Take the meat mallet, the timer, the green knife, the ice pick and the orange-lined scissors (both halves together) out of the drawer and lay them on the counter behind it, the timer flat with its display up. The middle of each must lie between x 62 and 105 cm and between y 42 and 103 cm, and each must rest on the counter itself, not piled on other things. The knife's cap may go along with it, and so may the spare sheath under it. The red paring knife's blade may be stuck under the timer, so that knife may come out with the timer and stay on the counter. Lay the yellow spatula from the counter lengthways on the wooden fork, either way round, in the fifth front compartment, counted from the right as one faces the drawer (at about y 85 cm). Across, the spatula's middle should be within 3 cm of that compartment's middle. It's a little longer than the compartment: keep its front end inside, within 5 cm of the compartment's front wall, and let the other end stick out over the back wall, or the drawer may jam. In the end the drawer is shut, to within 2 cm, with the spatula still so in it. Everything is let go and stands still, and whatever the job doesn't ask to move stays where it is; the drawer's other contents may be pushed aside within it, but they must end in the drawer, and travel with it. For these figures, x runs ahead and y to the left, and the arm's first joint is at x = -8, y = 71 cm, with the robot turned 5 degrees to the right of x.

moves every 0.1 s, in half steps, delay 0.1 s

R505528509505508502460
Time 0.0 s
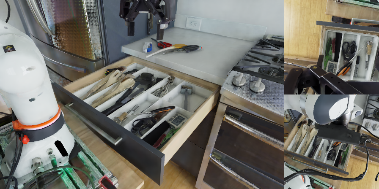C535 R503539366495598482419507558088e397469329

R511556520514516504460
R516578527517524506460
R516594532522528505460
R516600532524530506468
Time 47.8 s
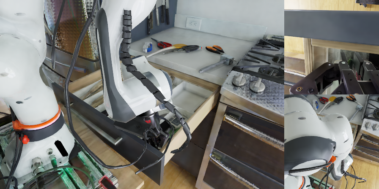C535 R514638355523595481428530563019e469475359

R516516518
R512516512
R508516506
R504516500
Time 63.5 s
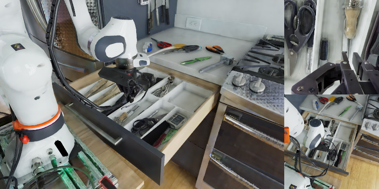C535 R486621410501600502418500557015e437463366

hold
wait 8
R496514498
R496530498500498500500
R495542498
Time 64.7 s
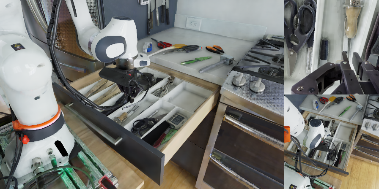C535 R487621411501600502418500557015e438463367

R493550497
R491552500
R489550504
R489544510
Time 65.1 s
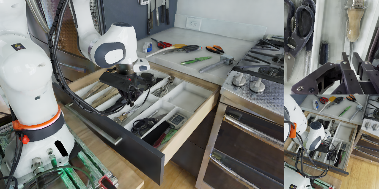C535 R486626410502600502418500557015e442465371

R489540515
R492536514
R494534513
R498534510
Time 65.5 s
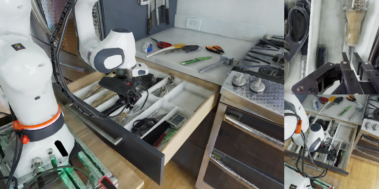C535 R485631410502600502417500556015e446467376

R499532508
R499528506
R499528506
R499528506
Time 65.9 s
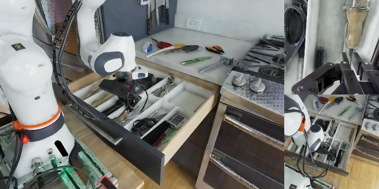C535 R485635410502600502417501556015e450470380

R499528506
R499524506
R499518506
R500514504
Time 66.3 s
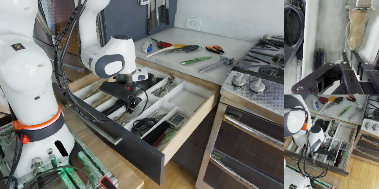C535 R485637411502600502417501556015e452471382

R498512504
R498510504
R498510504
R498508504
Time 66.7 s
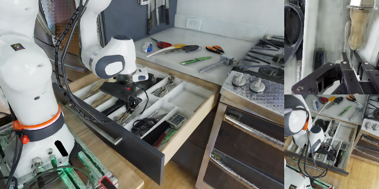C535 R485637411502600502417501556015e452472382

R497508503
R497508501
R496508500
R496506500
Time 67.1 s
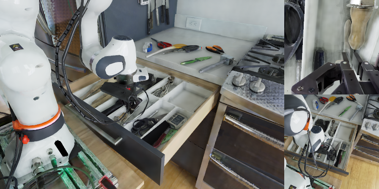C535 R485638411502600502417500556015e453472382

R496506500
R496506500
R496506500
R496506500
R496506500
R499506497
R502506495
R505506494
R507506490
R510506487
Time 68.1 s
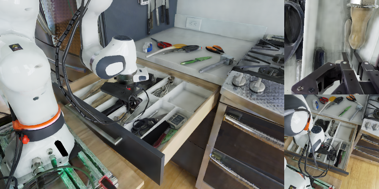C535 R485638411502600502417500556015e453472382

R512506483
R510506483
R507506484
R506502487
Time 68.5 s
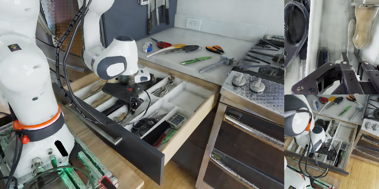C535 R487638410501600502417500556015e455472382

R504492495
R504484500
R504476500
R499470502
R496466505
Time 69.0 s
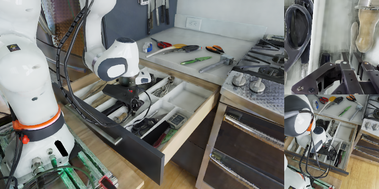C535 R487639409501600502418500557015e456473382

R490466507
R483468508
R481472507
R481474502
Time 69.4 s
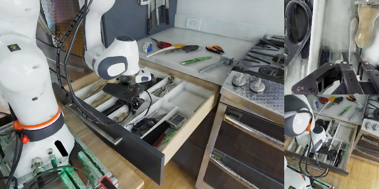C535 R488638411502600503417500556015e455472381

R484476497
R487476494
R487476494
R487476494
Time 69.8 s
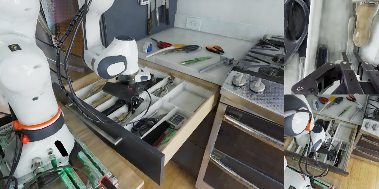C535 R487638411502600502416500555015e454472381

R489478495
R495480496
R499486497
R501492498
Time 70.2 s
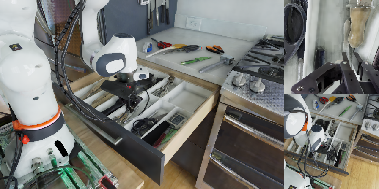C535 R485635411501600502417500556015e451470380

hold
R503504499
R502506501
R502506501
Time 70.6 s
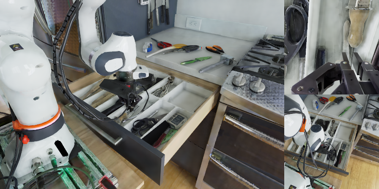C535 R485634410501600502417500556015e450469379

R502506501
R502506501
R502506501
R502506501
R504506502
R504504502
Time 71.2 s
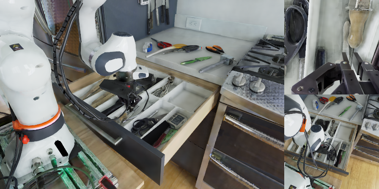C535 R485634410501600502417500556015e450469379

R505502502
R506502505
R506500505
R505500502
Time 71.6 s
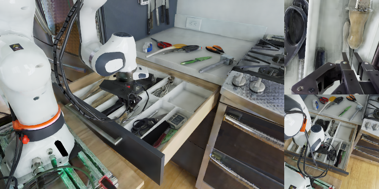C535 R485635410501600501417500556015e450470379

R504500502
hold
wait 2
R500500500505500509500
R500502500512502517500
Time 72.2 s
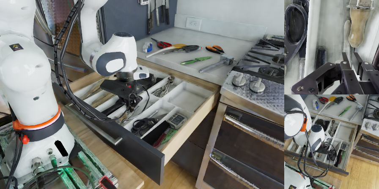C535 R485635411501600502417500556015e451470378

R500502500517502525500
R502502496520502533500e569510420
R500502500521500536500e568512419
R497502507524500535500e561514424
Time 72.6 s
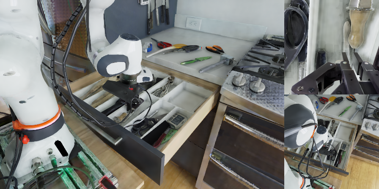C535 R486635409492599508419489558015e457470372

R491502516520498529500
R484502521517498521500
R477500527511496514500
R475498526507496510500
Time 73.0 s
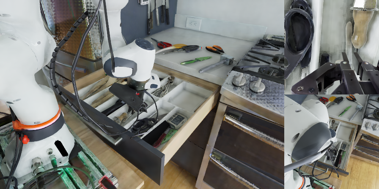C535 R487636409481597517422475558015e464472363

R478496519504496506500
R484494515502496505500
R489494510502496505500
R490494508
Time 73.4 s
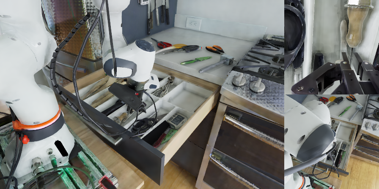C535 R485636411479596518423472557015e466473362

R488494508
R490494507
R494494504
R495496502
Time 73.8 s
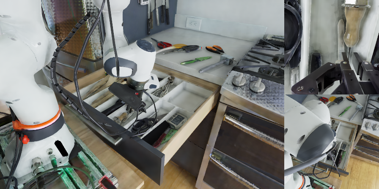C535 R484636412477596519423470556015e466473362

R496496500
R496496500
R496496500
R496498500
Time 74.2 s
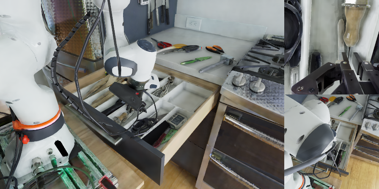C535 R485636412477595519423470556015e466473362

R496498500
R496500500
R496500500
R496500500
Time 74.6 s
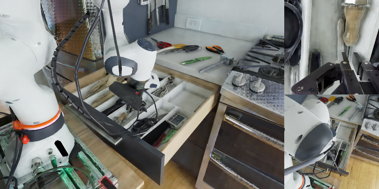C535 R485635412477595519422470555015e465472362

R496500500
R496506500
R494512499
R494512499
R495518498
R495522498
R495526498
R495528498
R496528500
R497524501
R499522502
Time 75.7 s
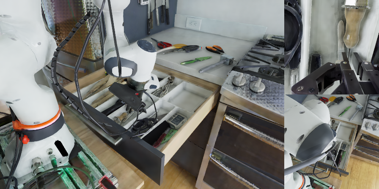C535 R484636411476595519423470556015e466473362

R499522502
R499522502
R498518504
R500514504
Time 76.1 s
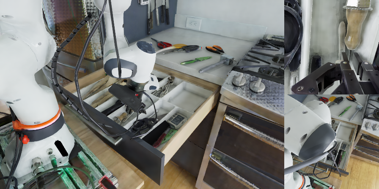C535 R484638411477595518422470555015e467474363

R500508504
R502502505
R502500505
R502500505
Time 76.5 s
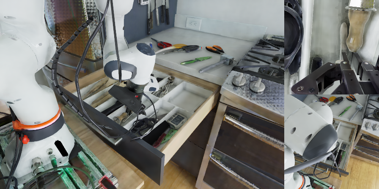C535 R484639411477595518422470555015e469475363

R502500505
R502500505
R502500505
R502500505
R502500505
R502500505
R502500505
R502500505500502500484
R502500505500502500484
R502500505500502500486
R511498500
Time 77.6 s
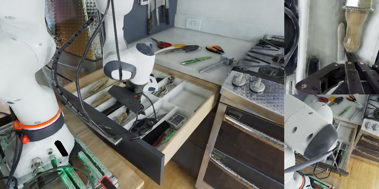C535 R482639412476595518422470555003e469475363

R512496499
R512496499
R512496499
R510496498
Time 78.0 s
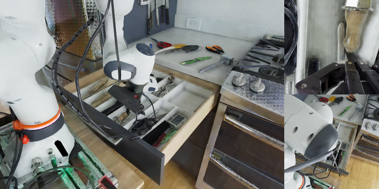C535 R483639412476595519422470555003e469475363

R507496494
R505498494
R503498493
R503498493
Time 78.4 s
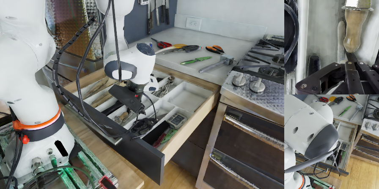C535 R484639412476595519423470556003e469475363

R503498493
R502498495
R501498494
R500498496
R500498496
R499498497
R499498497
R497498497
R497498497
R497498497
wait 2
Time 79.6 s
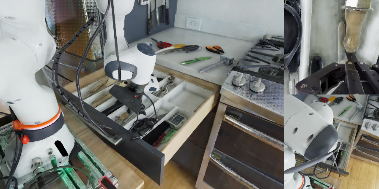C535 R484639412477595519423470556003e469475363

hold
hold
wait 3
R503472499
R505444494
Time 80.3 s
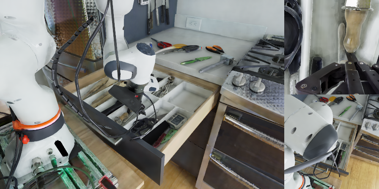C535 R484639411477596519423470556003e468474363

R508418488
R507402479
R514394480
R518390484
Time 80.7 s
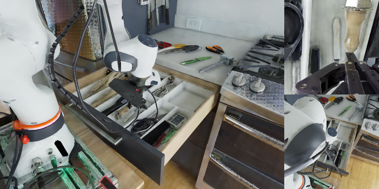C535 R485629411476595520423469556003e457469362

R538382508
R558372533
R576364556
R581362572
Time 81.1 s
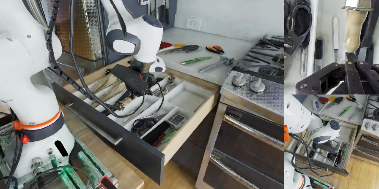C535 R490614410477596517422471556003e435463368

R586366576
R591372576
R590394572505504504498
R588414568506506505498
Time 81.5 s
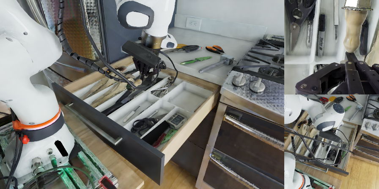C535 R500598418479597516421474555003e426463372

R584430567507506508498
R558454555509504509498
R563466559511508509498
R570472563511510509498
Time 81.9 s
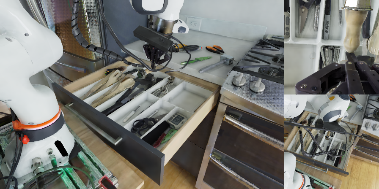C535 R513587425482597515421476557003e432463370

R584472571510512507498
R570476563512510508498
R578482566515512507498
R584488567515512507498
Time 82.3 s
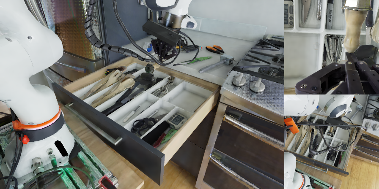C535 R521585430482597516423476560003e443464365

R595492572514514504498
R578494564514512504498e601536476
R582500566514512504498e600542484
R587502564512512503498
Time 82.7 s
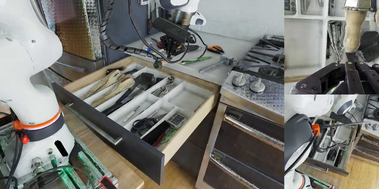C535 R531583436483597519426475562003e454467361

R599502567510514502498
R580504556509512504498
R584508556509514504498
R590512554508514506498
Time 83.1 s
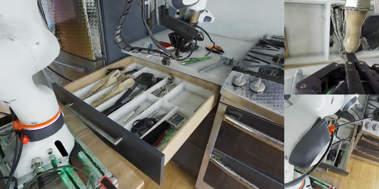C535 R540582443486596522428475564003e463471360

R599512558506514505498
R580512547506512505498
R580516547506512507498
R585518545506514507498
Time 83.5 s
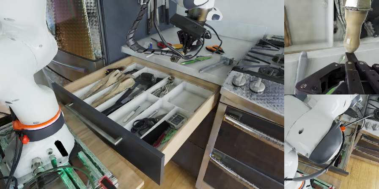C535 R551581450489596525430474567003e472477361

R594516549504514506498
R577518539503512508498
R578522540503512508498
R585524541503512508498
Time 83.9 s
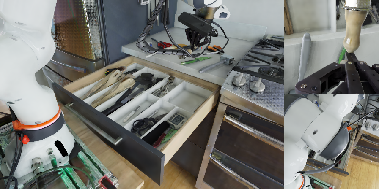C535 R561580456491596528433474569003e479483364

R597526544501514507498
R578528536501512507498
R580532536501512507498
R586536539501514507498
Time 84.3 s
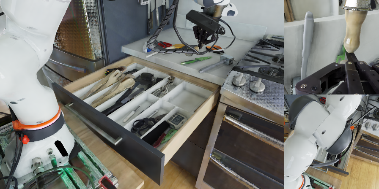C535 R571579462493595530435473571003e485491368

R596536541501514507498
R577538533501512507498
R562562524501510507498
R547582513499510508498
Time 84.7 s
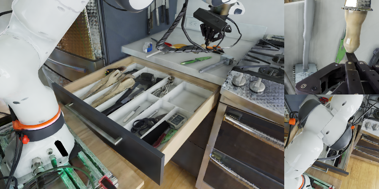C535 R581579468495595532438472573003e490500374

R540592505497508507498
R532590501497508507498
R526582501497506507498
R523568497498506505498
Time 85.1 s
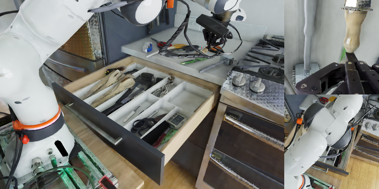C535 R585586470495595532439471574003e493507377

R518562495498506505498
R515558491498506505498
R513560491496506505498
R513560491496506505498e507534519
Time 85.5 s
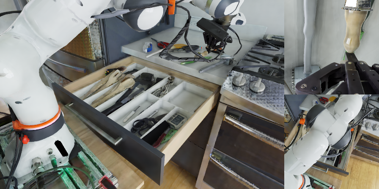C535 R586589471494594533440471574003e494510378

R513562491496506505498
R510560493498504504498
R508552497500504504498
R508546497502504505498
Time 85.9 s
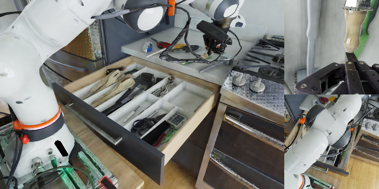C535 R586592470495595530440473575003e494512379

R509544495502504505498
R509542495502504505498
R508542497502504505498
R508542497502504505498
R510538498
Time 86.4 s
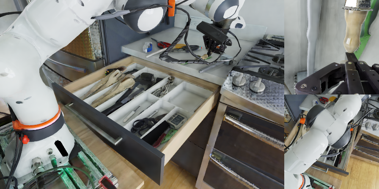C535 R586594470494595530441472576003e495512380

R508526501
R505512502
hold
R500494500
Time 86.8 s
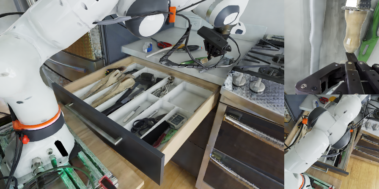C535 R588598470493595531442470576003e496516380

R498496499
R497498497
R497498497
R495500496
R495500496
R495500496
R495500496
R495500496
R495500496499500502515
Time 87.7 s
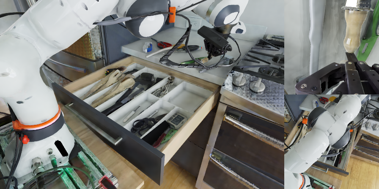C535 R588598470493595532442471576003e496516381

R495500496499500502515
R495498496499500502513
R495500496
R495500496
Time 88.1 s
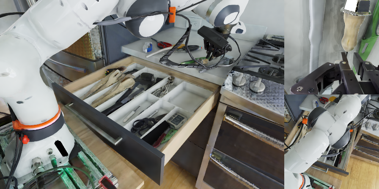C535 R588598471493595532442470576017e496516381

R495500496
R497500497
R497498497
hold
hold
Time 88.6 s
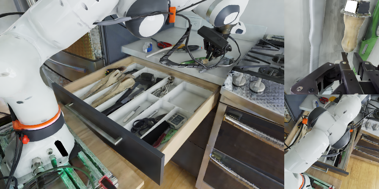C535 R588598470493595531442470576017e496516381

hold
hold
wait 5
R499454497501500498540
R497408497501500498540
